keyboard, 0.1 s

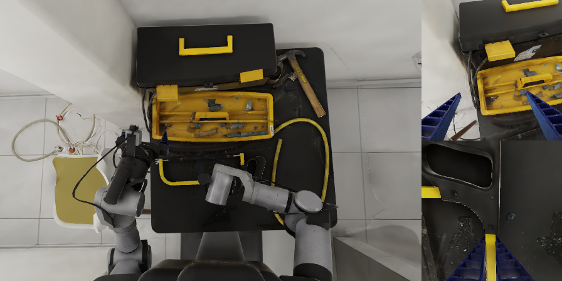R 11 1177 -45, 14 99 1, 6 0 -100, 16. L -246 932 133, 13 57 81, 99 1 -17, 103. Camera 1200, -4 99 10, 100 4 0

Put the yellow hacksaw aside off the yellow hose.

R> f3 x16
